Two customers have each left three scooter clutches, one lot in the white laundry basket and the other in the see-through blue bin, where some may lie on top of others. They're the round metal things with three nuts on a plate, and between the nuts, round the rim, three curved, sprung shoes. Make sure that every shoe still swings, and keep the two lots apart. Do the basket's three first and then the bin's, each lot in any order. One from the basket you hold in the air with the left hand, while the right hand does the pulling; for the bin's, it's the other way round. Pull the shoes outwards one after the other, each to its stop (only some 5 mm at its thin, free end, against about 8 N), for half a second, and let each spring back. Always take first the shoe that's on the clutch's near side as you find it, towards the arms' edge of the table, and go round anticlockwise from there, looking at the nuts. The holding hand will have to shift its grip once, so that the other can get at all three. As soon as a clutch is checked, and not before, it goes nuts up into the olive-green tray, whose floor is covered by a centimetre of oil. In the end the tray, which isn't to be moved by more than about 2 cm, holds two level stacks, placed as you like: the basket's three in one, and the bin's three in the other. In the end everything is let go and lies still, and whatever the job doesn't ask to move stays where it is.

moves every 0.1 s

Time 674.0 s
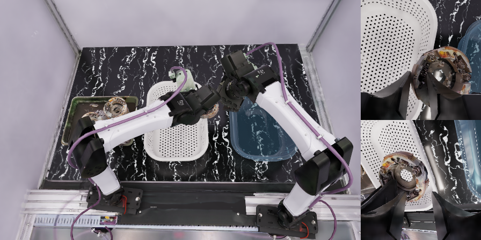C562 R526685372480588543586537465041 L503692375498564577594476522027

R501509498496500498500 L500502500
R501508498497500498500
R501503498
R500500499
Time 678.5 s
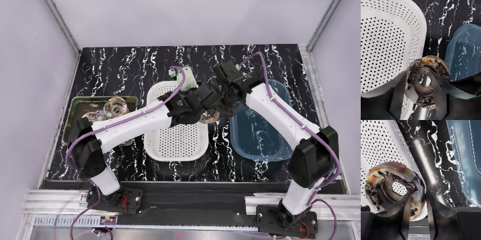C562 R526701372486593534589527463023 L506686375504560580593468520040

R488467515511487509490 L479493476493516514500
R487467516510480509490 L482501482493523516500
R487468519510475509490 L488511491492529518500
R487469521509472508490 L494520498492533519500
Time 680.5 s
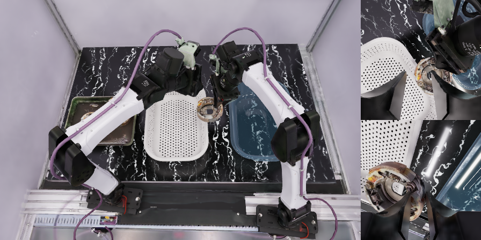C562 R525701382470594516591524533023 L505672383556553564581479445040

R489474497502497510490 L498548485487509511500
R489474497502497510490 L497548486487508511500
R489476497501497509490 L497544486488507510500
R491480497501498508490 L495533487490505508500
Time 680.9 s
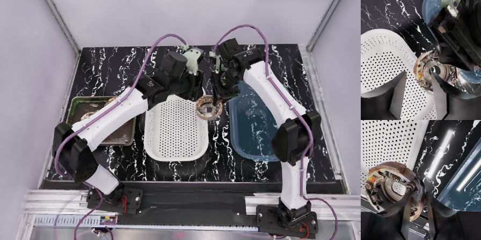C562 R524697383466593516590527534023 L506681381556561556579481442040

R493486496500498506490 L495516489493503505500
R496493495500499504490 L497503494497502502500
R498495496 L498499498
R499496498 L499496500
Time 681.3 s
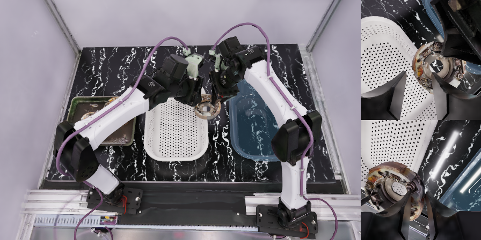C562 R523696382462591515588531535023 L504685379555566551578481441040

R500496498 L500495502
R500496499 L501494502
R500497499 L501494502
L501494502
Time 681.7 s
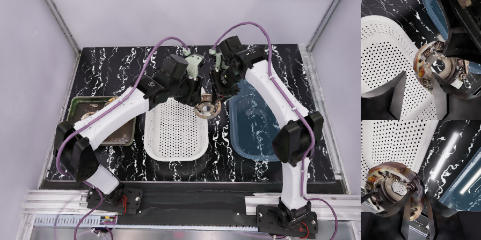C562 R523694381461591516588531536023 L504685379555566551578481441040

L501494502
R499503501 L501494502
R499503502 L501494502
R499502503 L501495502
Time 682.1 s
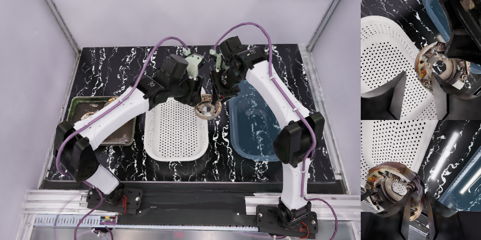C562 R523694381462591516588531536023 L504685379555566551578481441040

R499502502 L501495502
R499502502 L501497501
R500503501 L500497501
R500502501
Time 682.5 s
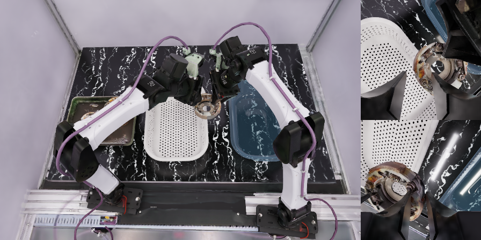C562 R523694381461591516588531536023 L505684379555565552578481441040

R500502500
L502502501
L504506501500499500500
L507510503
L508514504
L508517505
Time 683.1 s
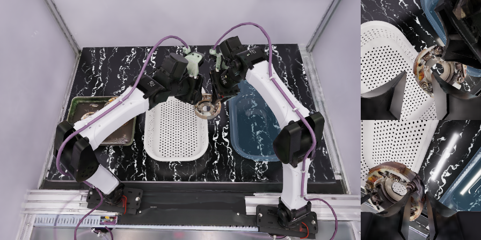C562 R523695381461591516588531536023 L505683380556563553578481441040

L508521504
L506522502497499502500
L506523501497499502500
L506524500497500502500
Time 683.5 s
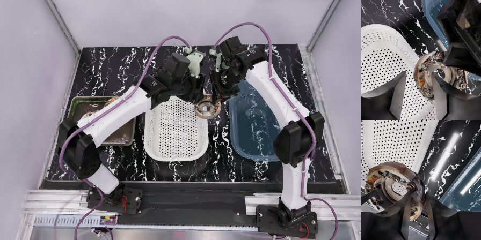C562 R523695381461591516588531535023 L507685382556563554578481441040

L506525500497500502500
L505524498497500502500
L503524497496500502500
L502523495496500503500
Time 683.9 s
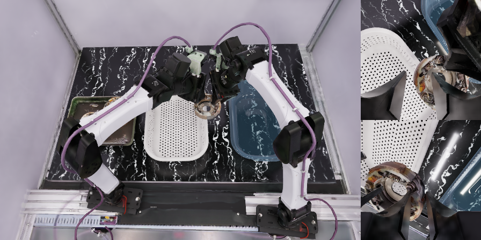C562 R523695381461591516588531535023 L508685383557562555578481441040

L502523495496500503500
L501523494496500503500
L501523494496500503500
L501521495496500503500
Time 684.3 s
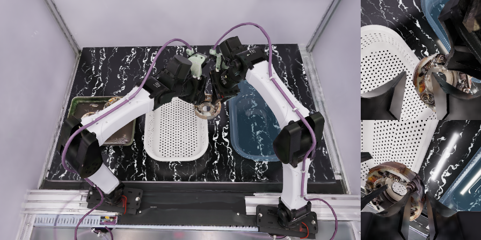C562 R523695381461591516588531535023 L508689382556564553578481441040

L501513497497499502500
L500505499
hold
hold
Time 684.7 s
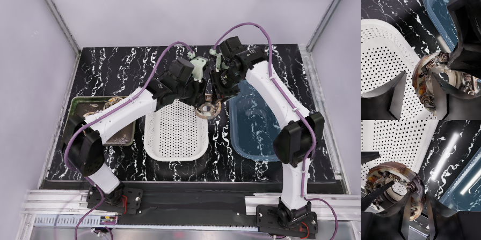C562 R523695381461591516588531535023 L508692382554566552579481442040

L499497500
L500497500
L500497500
L500497500
L500497500
L500497500
L500497500
L500497500
L500497500
L500497500
L500497500
L500497500
L500497500
L500497500
L500497500
L500498499500501500460
L500499498500500501460
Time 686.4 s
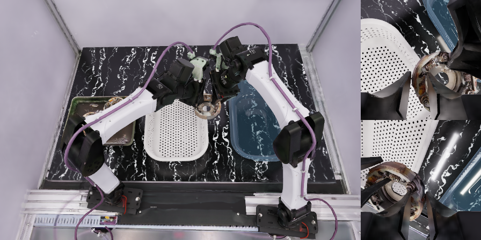C562 R523695382461591516588531535023 L508692382554566552579481442024

L500500498500501501474
L501498500500500500479
L499498500500495500479
L496499501500489500479
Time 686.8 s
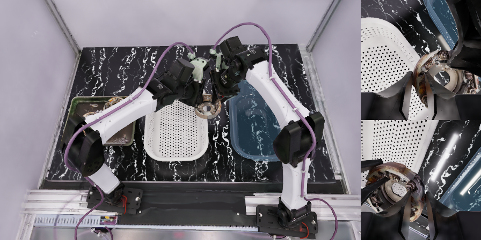C562 R523695382461591517588531536023 L508692382553566552579482442021

L493499502500484500490
L490499503499480500490
L491499503499481499490
L491499503499483499490
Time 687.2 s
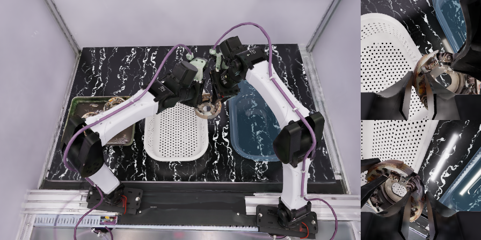C562 R523695382461591517588531536023 L507692382546567559586484452021

L493499502499487499490
L493499502499490498490
L494499503499491498490
L494499503499492498490
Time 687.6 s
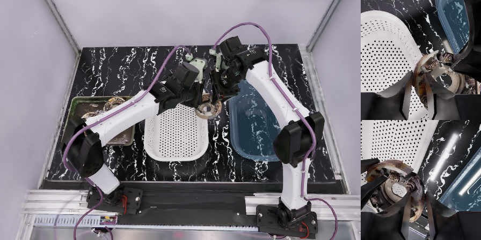C562 R523695382461591516588531537023 L507692381544567560588483455021

L494498504499492498490
L494498504500493499490
L495498504500494499490
L497498504501496499490
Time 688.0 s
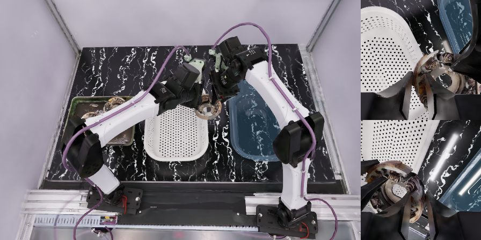C562 R522695381461591516588531537024 L507692381542568560589482458021

L497498505501497499490
L498498505
L498498505
L498498504
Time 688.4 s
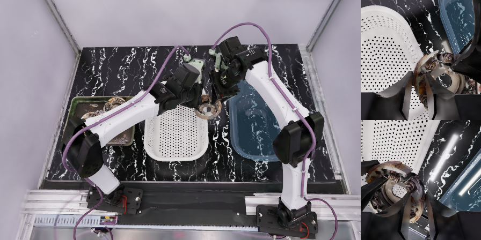C562 R522695382461591517588531537024 L507692381541568561590482459021

L499498504
L499498504
L499498504
L499498504
L499498504
L499498504
L499498504
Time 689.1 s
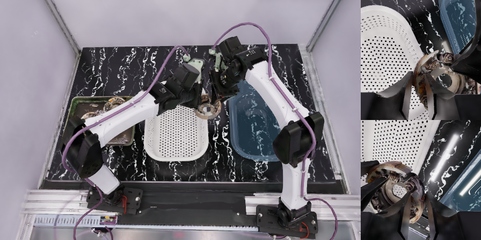C562 R522695382461590517588531536024 L506692381541568561590482460021

L500498503
L500498503
L500498503
L500498503
L500498503
L500498503
R502501499 L503498502502506500490
R502501499 L506498501502512499490
R502501498 L509498499502519499520
R503501496 L513499496501524499520
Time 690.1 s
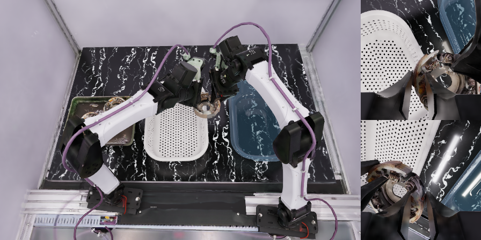C562 R522694383461590518589532533024 L506692383544566561588482456030

R503502496498497498490 L510495493500521499519
R500501496500494498490 L510494486500520501500
R499501495501495498490 L501485482498516502500
R499499498502497499490 L494477482498513502500
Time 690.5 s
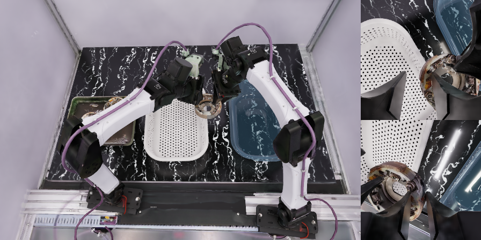C562 R524696381462591515590532530024 L505688385549563560585480452041

R498497500504498500490 L493478482497511502500
R497496503507507501490 L499486476492506504500
R496495506510515501490 L507500467486503506500
R496490506513523502490 L510510463481498507500
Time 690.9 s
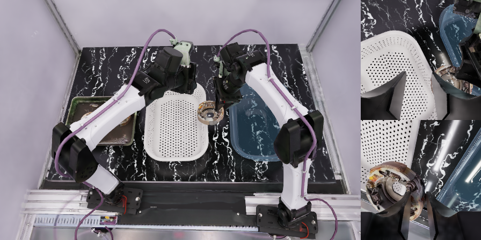C562 R527702377469595510593528523024 L500676388545558568589479459041

R494478510518527504490 L512517458478494507500
R492469514522529506490 L513526456476492508500
R491467518524528507490 L511533457476492509500
R490470521522523507490 L510536461478496509500
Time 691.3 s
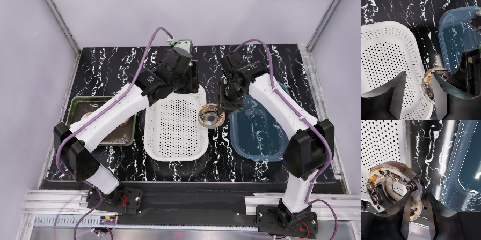C562 R528701372476595521597524503024 L501674384534563570594474477041

R491475523521522506490 L508537463479497510500
R491477524520522506490 L508535464479497509500
R491478524521522505490 L510533464480498509500
R491475524521521506490 L510534465480498510500
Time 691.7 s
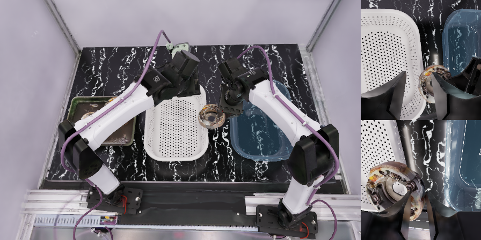C562 R529702370483595527597521487024 L501676382525568569596472493041

R490472526522520506490 L509534467480499510500
R490470528522516507490 L509532469482503510500
R490470530521512507490 L507530469483506510500
R489471530521508507490 L507528468485510510500
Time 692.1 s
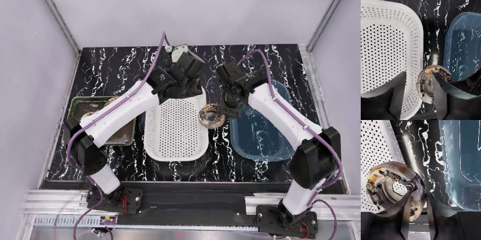C562 R530701370488594531595520476024 L501678382518571568596472504041

R489472529520505507490 L509526468486511509500
R489472528520504507490 L510526468486512509500
R488472528520503507490 L510526468486513509500
R488473527519503507490 L508524471486512509500
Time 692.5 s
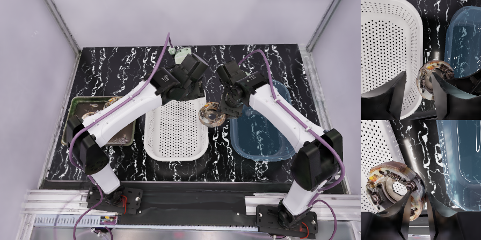C562 R530699370488593535594521475024 L504680380518574565597475502041

R487477527517502507490 L503520476488510507500
R488484525513502506490 L498513482491507505500
R489492522510501505490 L496507486493506503500
R491496518507500504490 L497503491496504502500
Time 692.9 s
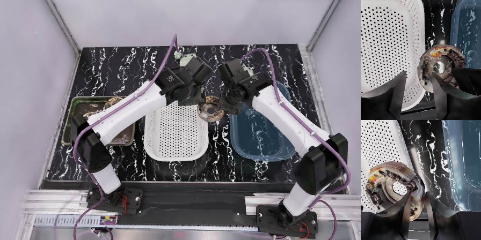C562 R529695373486589543593526476024 L504684376518580558598479498041

R492497515506500503490 L498501495498502501500
R493498512505500503490
R495499509503500502490 L500498501
R496501506 L500497502
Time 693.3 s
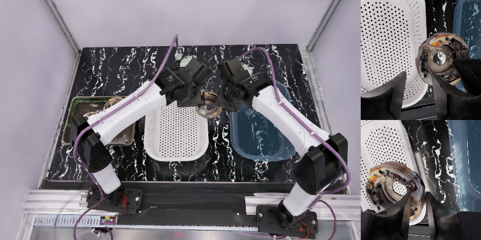C562 R527694376484587547593530477024 L504685374518581555598481497041

R498502503 L500497502
R499502502 L500497502
R499503501 L500497502
R499503501 L500497502
R499503501 L500497502
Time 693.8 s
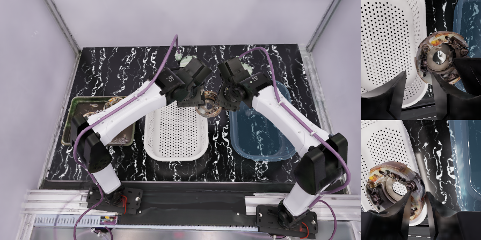C562 R527694376483586547592530477024 L504685374518581555598481497041

R499503500 L500498502
R500501500 L500497502
L500498502
L500498502
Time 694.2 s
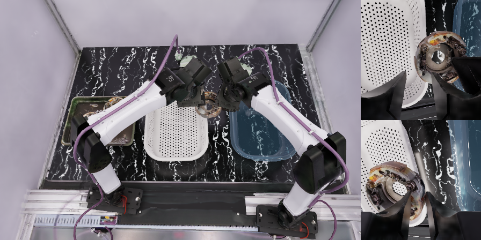C562 R527695376484587547593530477024 L504685375518581556598480497041

L500498501
L500498501
hold
hold
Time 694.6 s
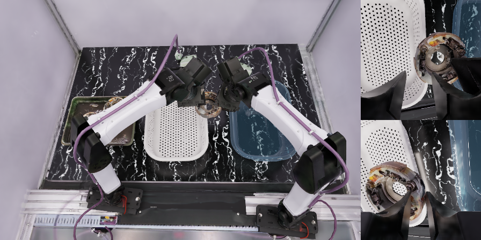C562 R527695376484587547593530477024 L504685375518581556598480497041

hold
L501499500500503500500
L502498501500506500500
L503503502500506500500
L504507503500505500500
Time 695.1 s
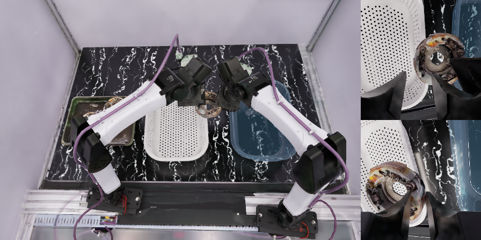C562 R527695376484587547593530477024 L505684375519580557598480495041

L506512504499504499500
L505517503498504500500
L503522503497504501500
L501525502496503502500
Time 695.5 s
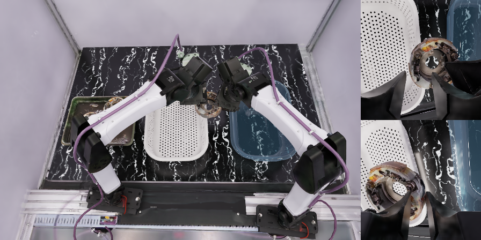C562 R527695376484587547593530477024 L506684377522578559597478493041

L500524501496503503500
L501524501496503503500
L501526501496503503500
L501530501495503504500
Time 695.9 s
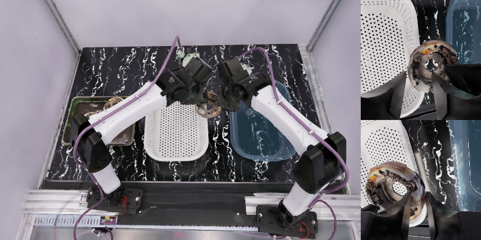C562 R527695376484587547593530477024 L507685378523577560597477492041

L500529500495502504500
L499526500495502504500
L499526499494502504500
L498526499494502504500
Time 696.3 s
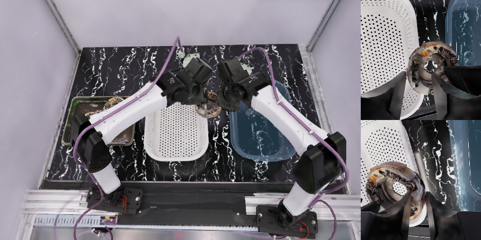C562 R527695376484587547593530477024 L507685378524576560597476492041

L498526498494502505500
L498526498494502505500
L498524498494502505500
L499516498496502503500
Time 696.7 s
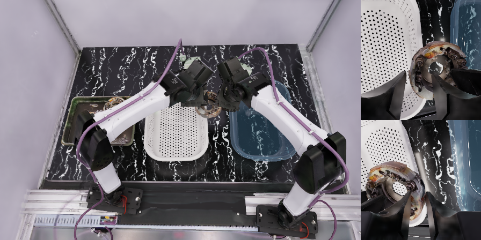C562 R527695376484587547593530477024 L507691378521580557598479492041

L499507498
hold
L500497499
L500496500
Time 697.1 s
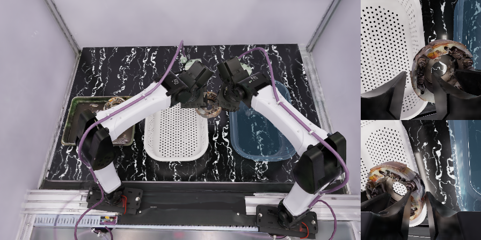C562 R527695376484587547593530477024 L507693378521581555598480491041

L500496500
L500496500
L500496500
L500496500
L500496500
L500496500
L500496500
L500496500
L500496500
L500497500
L500497500
L500498500
hold
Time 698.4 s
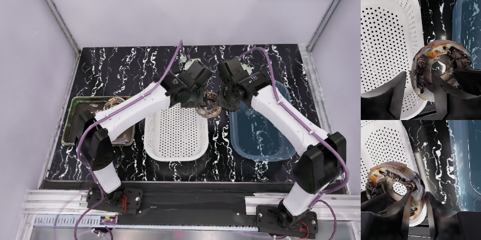C562 R527695376484587547593530477024 L507692378522580555598480491041

hold
hold
L498500501500499499460
L498501501500499498460
L498501500500499498474
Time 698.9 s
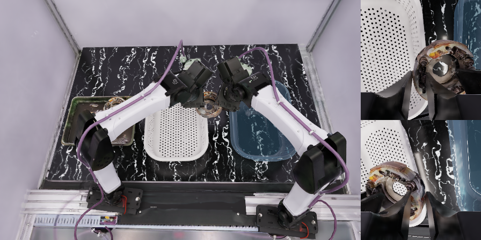C562 R527695376484587547593529477024 L506692378521580556598481491022

L501500499499500497478
L498500498499495497478
L496501497498491496478
L494501496498487496490
